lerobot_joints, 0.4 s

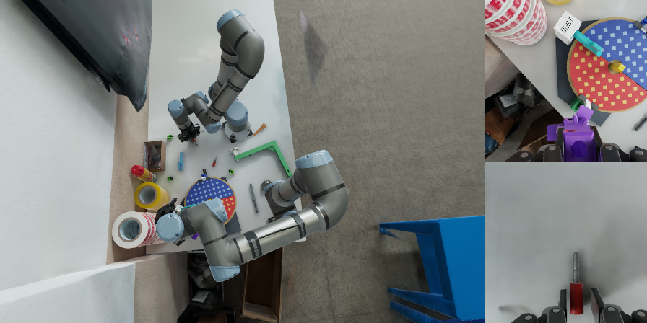R joints -80 -76 -154 -40 99 -90, 263 -353 20, -2 16 -99, 99 16 0, 27. L joints -93 -79 -91 -101 90 57, 392 147 391, -1 -1 -100, -87 -49 1, 27. Camera 219 244 1429, -11 -24 -96, -91 42 0
{"right_j1.pos": -80.4, "right_j2.pos": -75.8, "right_j3.pos": -153.8, "right_j4.pos": -40.2, "right_j5.pos": 98.9, "right_j6.pos": -89.8, "right_grip.pos": 30, "left_j1.pos": -93.5, "left_j2.pos": -79.0, "left_j3.pos": -90.8, "left_j4.pos": -101.0, "left_j5.pos": 89.8, "left_j6.pos": 56.7, "left_grip.pos": 31}

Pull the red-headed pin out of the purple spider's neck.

{"right_j1.pos": -81.9, "right_j2.pos": -67.7, "right_j3.pos": -149.0, "right_j4.pos": -53.3, "right_j5.pos": 99.0, "right_j6.pos": -91.3, "right_grip.pos": 31, "left_j1.pos": -93.5, "left_j2.pos": -79.0, "left_j3.pos": -90.8, "left_j4.pos": -101.0, "left_j5.pos": 89.8, "left_j6.pos": 56.7, "left_grip.pos": 0}
